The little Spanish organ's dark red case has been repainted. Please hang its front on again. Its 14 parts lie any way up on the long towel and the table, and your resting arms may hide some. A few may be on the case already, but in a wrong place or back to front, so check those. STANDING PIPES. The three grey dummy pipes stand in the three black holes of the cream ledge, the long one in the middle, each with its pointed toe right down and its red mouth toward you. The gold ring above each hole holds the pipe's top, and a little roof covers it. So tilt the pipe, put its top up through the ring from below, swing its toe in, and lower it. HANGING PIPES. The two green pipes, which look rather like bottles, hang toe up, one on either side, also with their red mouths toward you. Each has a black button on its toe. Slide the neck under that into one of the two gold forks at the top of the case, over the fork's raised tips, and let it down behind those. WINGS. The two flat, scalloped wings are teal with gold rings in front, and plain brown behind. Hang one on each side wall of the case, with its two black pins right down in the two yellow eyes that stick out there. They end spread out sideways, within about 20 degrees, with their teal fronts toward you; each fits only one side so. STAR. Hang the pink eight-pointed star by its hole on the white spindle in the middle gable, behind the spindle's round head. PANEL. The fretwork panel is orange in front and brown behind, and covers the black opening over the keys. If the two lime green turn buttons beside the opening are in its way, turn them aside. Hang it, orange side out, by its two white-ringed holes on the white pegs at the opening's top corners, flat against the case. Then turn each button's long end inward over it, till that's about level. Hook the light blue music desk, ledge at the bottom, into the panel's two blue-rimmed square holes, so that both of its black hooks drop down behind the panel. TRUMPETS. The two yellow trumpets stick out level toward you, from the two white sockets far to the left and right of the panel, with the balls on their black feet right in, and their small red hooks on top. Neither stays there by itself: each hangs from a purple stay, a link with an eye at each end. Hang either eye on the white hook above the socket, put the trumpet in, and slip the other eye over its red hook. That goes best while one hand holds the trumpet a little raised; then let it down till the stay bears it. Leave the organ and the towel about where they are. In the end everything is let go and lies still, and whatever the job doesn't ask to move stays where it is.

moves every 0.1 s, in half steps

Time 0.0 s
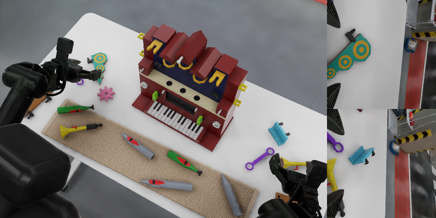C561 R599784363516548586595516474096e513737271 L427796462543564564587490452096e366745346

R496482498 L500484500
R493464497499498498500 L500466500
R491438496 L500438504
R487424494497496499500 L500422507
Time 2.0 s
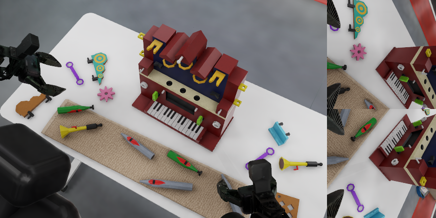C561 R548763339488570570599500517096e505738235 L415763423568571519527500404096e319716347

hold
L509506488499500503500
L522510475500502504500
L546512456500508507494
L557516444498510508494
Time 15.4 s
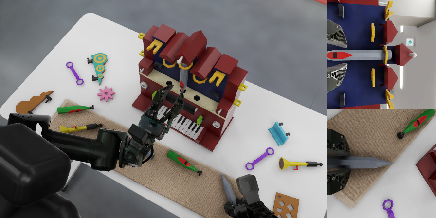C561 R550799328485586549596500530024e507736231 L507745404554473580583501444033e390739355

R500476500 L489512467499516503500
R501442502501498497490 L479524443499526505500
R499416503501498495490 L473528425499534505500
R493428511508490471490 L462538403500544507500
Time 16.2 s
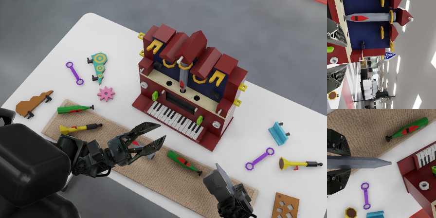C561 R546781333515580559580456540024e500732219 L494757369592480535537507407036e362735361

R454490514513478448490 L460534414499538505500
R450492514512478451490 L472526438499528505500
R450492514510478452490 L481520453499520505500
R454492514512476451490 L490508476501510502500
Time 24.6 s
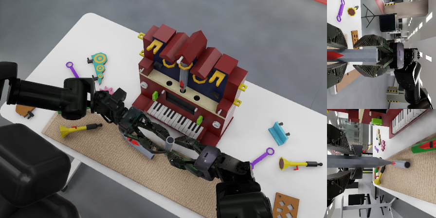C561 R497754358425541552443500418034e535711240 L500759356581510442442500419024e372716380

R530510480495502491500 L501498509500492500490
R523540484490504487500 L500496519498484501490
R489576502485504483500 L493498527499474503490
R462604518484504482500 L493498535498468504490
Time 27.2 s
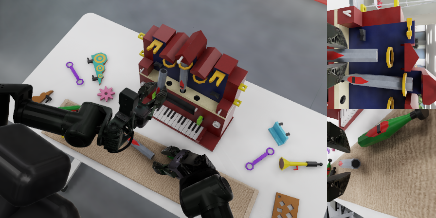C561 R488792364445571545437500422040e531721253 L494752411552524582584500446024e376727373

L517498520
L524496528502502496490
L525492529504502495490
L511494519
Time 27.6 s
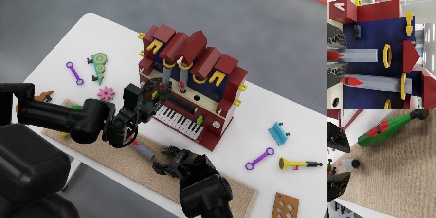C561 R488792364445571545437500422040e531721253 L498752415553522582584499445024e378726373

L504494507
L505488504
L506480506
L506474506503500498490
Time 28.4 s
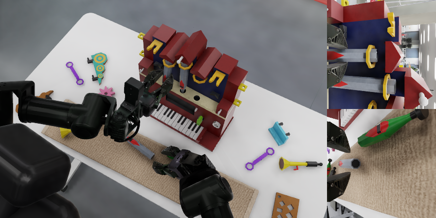C561 R488792364445571545437500422040e531721253 L499745417554518582584499445024e379726373

L506470506505502497490
L505476509514500492490
L507488508521500488490
L505506504521500488490
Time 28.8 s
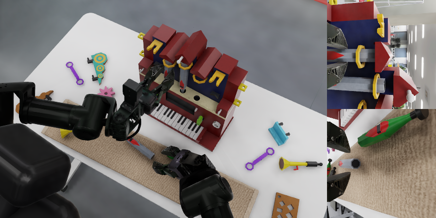C561 R488792364445571545437500422040e531721253 L500740419555505584584500445024e379727372

L507508503521500488490
L503508501512500493490
L501510497
L501514497
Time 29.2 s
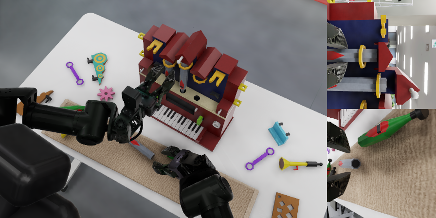C561 R488792364445571545437500422040e531721253 L500741420555497584584499445024e380729370

L501526497
L502524496
L502512496
L501504497
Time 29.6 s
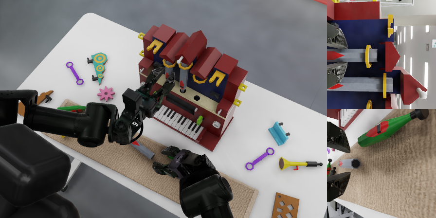C561 R488792364445571545437500422040e531721253 L501744420555497584584500445024e381730369

L501504497
L501504497
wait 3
L500502500500500500514
L500502500500500500511
L500500500500500500508
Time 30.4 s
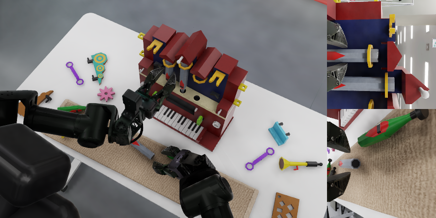C561 R488792364445571545437500422040e531721253 L501744420555497584584500445031e381730369

hold
hold
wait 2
R493500504494500494500 L491498485
R487500510491500489500 L481500469
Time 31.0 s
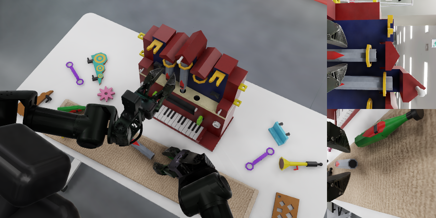C561 R488793363448574543437499423040e531721256 L500743418555496584584499445033e378729369

R471488522488498484500 L442514463494508509500
R468490524484500477500 L408522465489514516500
R455482534481498472500e498490616 L384524491485520521500
R448482538476496468500e486476651 L384526505481526526500
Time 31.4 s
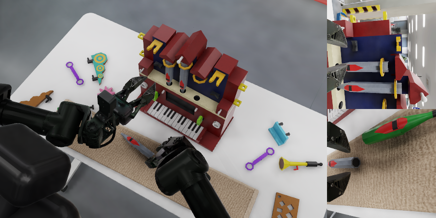C561 R483793367462588530435498424040e530721271 L482749413564512576576503435033e357722372

R457478540478494467500 L375524522480526529500
R460480538481496472500 L377516521482526528500e356396490
R473488526486498481500 L375516525483526527500e372392475
R477490521492496486500e478468572 L373520526483524527500
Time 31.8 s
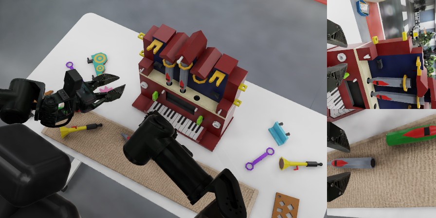C561 R476791372477596518437499423040e524717295 L458755415574536557559506420033e330701371

R492496510495498491500e493474539 L372522529483524529500
R501496509 L375516529483524529500
L375514534484524528500
L375516534483524527500
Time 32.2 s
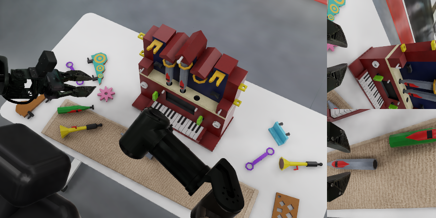C561 R476790374480597516437500422040e523714299 L433761417574558534539503408033e316683364

L390514534486518523500
L405510532489514521500
L432508523493512516500
Re507488503 L451502523497508511500
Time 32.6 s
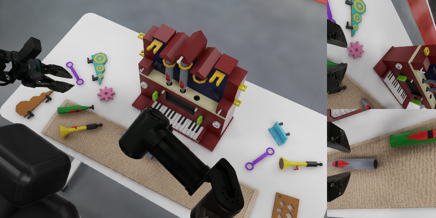C561 R475790373480597516437500422040e523714299 L417764421569570520528500404033e313677360

Re507488503 L475500513
R505496501 L490496511
L499496505
L499496505
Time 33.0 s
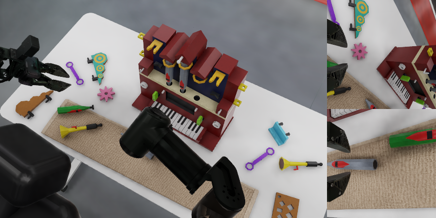C561 R476790373480597516437500422040e524713300 L415764422568571519527500404033e313677360

L499496505
L499496505
L499498503
hold
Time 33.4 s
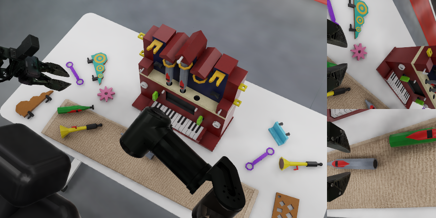C561 R476790373480597516437500422040e523713300 L415764422568571519527500404033e313677360

hold
hold
R492520502
R486538504498498497500
R486548499
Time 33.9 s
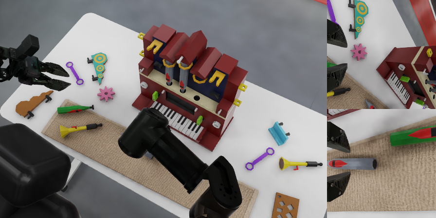C561 R474794374481597516438501422040e522714301 L415764422568571519527500404033e313677360

R488544503
R494534501
R495522499e499496505
R497510499498500501472e503490505
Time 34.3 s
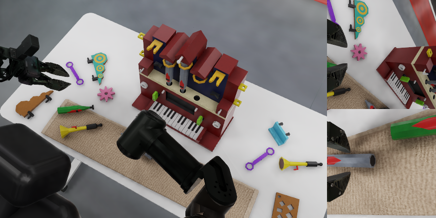C561 R472800374481597515438500422040e520715301 L415764422568571520528500404033e313677360

R507502503500500500472
R504500502500500500478
R502502499500500500489
R502502499500500500489
R502502499500502500489
hold
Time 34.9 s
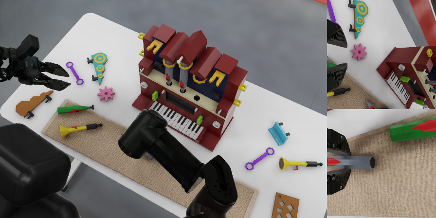C561 R473800375481597515438500422024e520715302 L415764422568571520528500404033e313677360

hold
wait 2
R500488500 L504506502500506504500
R500476500 L509512504502514508500
R497440502 L521518508506524513505
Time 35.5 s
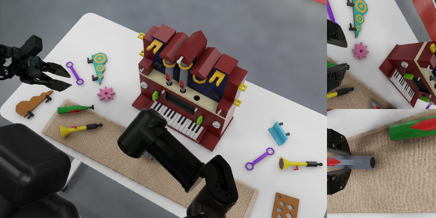C561 R473797373481597514437499422024e522713301 L415766422566574515520502402033e315679362

R498410504502500503490 L523524512509530518505
R490398495501500528490e550448482 L534530514511538522509
R486402478498500546490e568448450 L538536517511544526507
R503408470496502551490 L543538516512548528510
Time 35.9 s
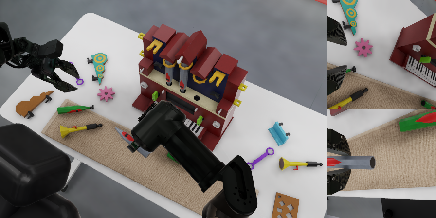C561 R469779369459590511440482422024e530706296 L421773425554584504489511401042e325688371

R492412463495500557490 L543540516512548528507
R491416459493502558490 L542544514510548529509
R488418458493502558490 L541542513510548529507
R489420460493502558490 L539542514512548530509
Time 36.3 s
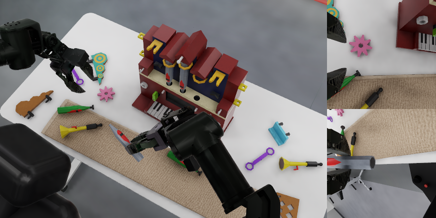C561 R465761359424565506455455423024e538705281 L428781428534594496453513413051e341696381

R491422459491504559490 L537544515512548530507
R491422459491504559490 L539544514512548530509
R488422458491502559490 L535544516512548530507
R488422458492502561490 L532538514511542526508e588518514
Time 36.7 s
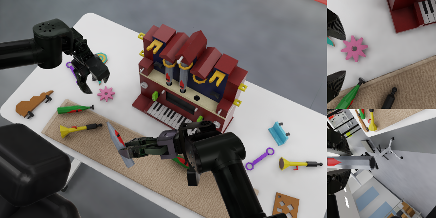C561 R461744350404527503480435427024e539708270 L436790431512599497424507436060e359699387

R488422458492502561490 L524534513509536523505e575516508
R491430461491502559490 L516526507505526516505
R493434465489504558490 L510520505504518514500
R500446477487506559490 L503510505502508508500
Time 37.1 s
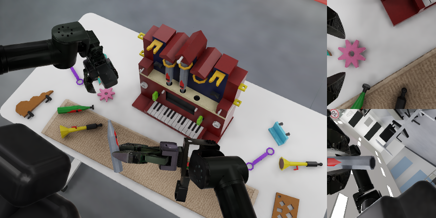C561 R459730343401489504506428431024e537712263 L439794433501600499414501449065e370701388

R507456484487508559490 L502504499
R512472497485510556490e476536484
R518482506483512557490e472540489
R524498520479514555490
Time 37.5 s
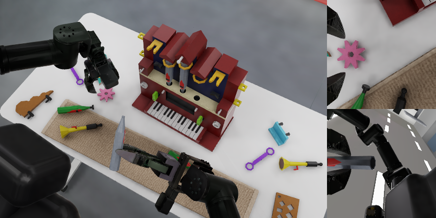C561 R463721342417446515535429438024e532721259 L439794433500600500413500450066e371701388

R528510527477514554490
R535516535477516554490
R536522539475518555490
R537524541475518555490
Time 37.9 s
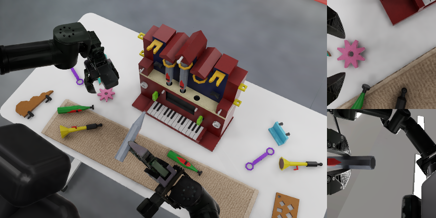C561 R470723349443425532553436444024e524729259 L439794433500600500413500450066e371701388

R537524538474516553490
R537524538476516552490e436548487
R537524538476516552490e431548483
R544522541475520555490
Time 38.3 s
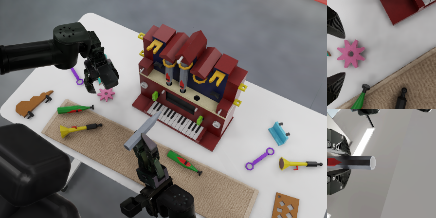C561 R479728358484417554570452448024e511739256 L439794433500600500413500450066e371701388

R544524541474518553490
R541524541470514551490
R541522541469514549490e448520461
R543522540465512547490e455514453
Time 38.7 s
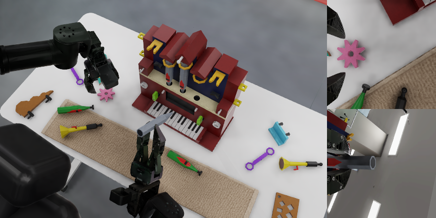C561 R488734368518433572580467449024e502744250 L439794433500600500413500451066e371701388

R546524540464510548490
R548522541462506544490
R547520542458502542490
R547516542457500540490
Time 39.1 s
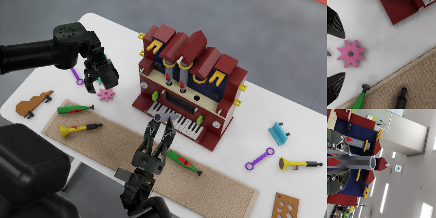C561 R498741377538468587587479455024e499743242 L439794433500600500413500451066e371701388

R544514541458498539490
R547512542459498537490
R548510544459498537490e503504517
R550502547459498537490e500512547
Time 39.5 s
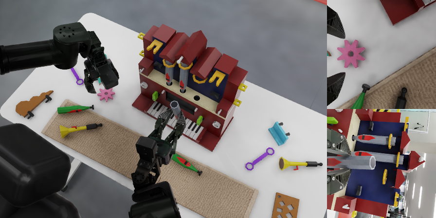C561 R505748385539506592592489461024e501743241 L439794433500600500413500451066e371701388

R552498548460498538490
R550490544468500531490
R548484541473502526490
R538490531481500519490
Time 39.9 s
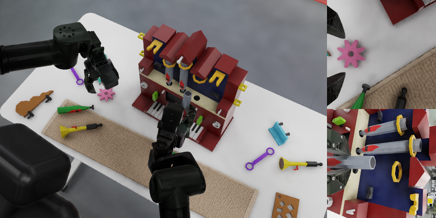C561 R513752393531543585594503465024e501745259 L439794433500600500413500451066e371701388

R533488527488502512490
R520494514494502506490
R507492508
R503498501
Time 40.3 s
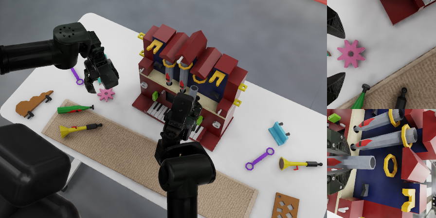C561 R516751396530547583593505464024e502744267 L439794433500600500413500451066e371701388

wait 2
R510498513
R517496525
R521490531
R519490531
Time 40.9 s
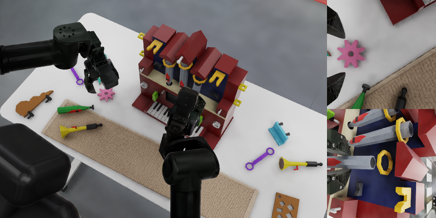C561 R519750400530547583593505464024e503743270 L439794433500600500413500451066e371701388

R510494520
R502498508e513494502
R499490505503498501490e514494501
R503482505
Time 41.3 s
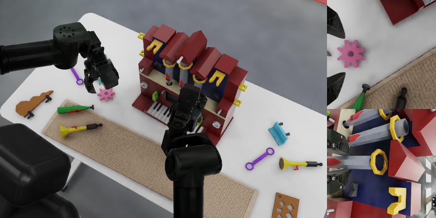C561 R520749402529547584593506464024e505742272 L439794433500600500413500451066e371701388

R504476507
R506474506503500498490
R507470508505500497490
R506468506505500497490
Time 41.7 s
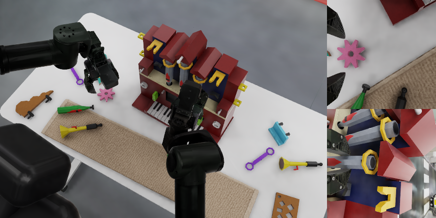C561 R521745403529545584593505465024e506741273 L439794433500600500413500451066e371701388

R507464508504502495490
R505466509504502495490e517488508
R503474510514500492490e521494480
R504490507519498486490
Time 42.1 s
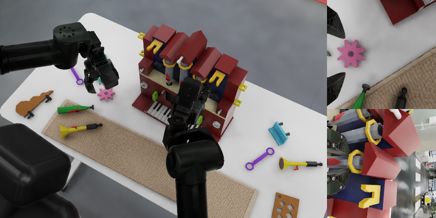C561 R522739405532537587593504464024e508740272 L439794433500600500413500451066e371701388

R501504502521500485490
R501504502521500485490
R500508500511500491490
R499508498
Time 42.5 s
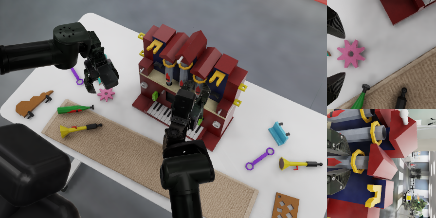C561 R523739405534524591594500465024e508741265 L439794433500600500413500451066e371701388

R498514501
R500524500
R497524499
R499512498
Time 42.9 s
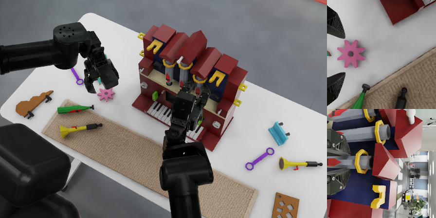C561 R523741406535523591593500464024e508741264 L439794433500600500413500451066e371701388

R499508498
R499508498
R499508498
R499508498
R499508498
R499506498
R499506498
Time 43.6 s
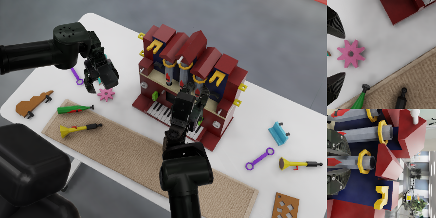C561 R522742405534524591594500465024e508741264 L439794433500600500413500451066e371701388

hold
hold
R500498500500500500514
R500498500500500500511
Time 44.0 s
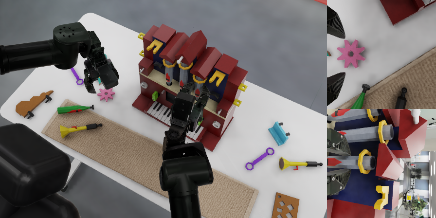C561 R523743405534525591594500465028e508741264 L439794433500600500413500451066e371701388

R498498501501500502508
R499496503
R501494502
R501496502
R501496502
R495492484 L503518501
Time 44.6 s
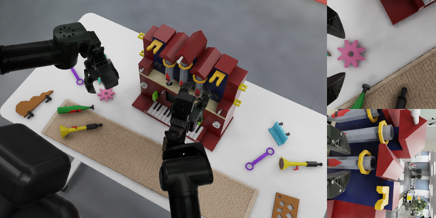C561 R522742405534524591594501465033e508741263 L439795433500600500413500450066e371701388

R489488467 L505536501
R484490454 L503548498
R482490450 L500548496
R488494470 L498534497
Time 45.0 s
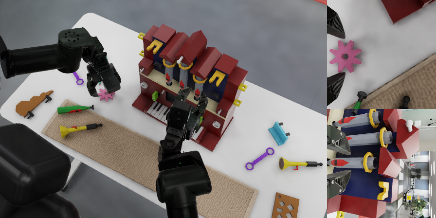C561 R519740397534524591594501465033e508742257 L440802433500600500413500451066e375704387

R495500489 L498522497
R501502497 L499512498500500500471
L499506498500500500471
L499504498500500500477
